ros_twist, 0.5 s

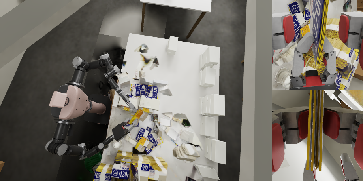R 630 -50 334, 68 73 1, -56 53 -64, 15. L 593 45 402, 61 -51 -61, 46 -39 80, 67. Camera 621 -17 1522, -3 22 -97, 98 17 1

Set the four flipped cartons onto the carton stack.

right_twist: {linear: {x: -0.023, y: -0.049, z: -0.211}, angular: {x: 0.96, y: 1.41, z: -0.34}}
right_gripper: {position: 0.015}
left_twist: {linear: {x: -0.056, y: 0.048, z: 0.055}, angular: {x: 0.00, y: 0.00, z: 0.00}}
left_gripper: {position: 0.069}
